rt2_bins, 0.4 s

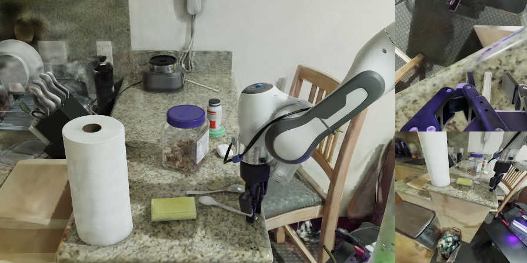R 307 203 13, -5 -1 -100, -26 97 0, 40. Camera -205 948 731, 61 -64 -47, -72 -70 1

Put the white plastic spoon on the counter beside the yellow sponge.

0 128 128 177 128 127 128 11
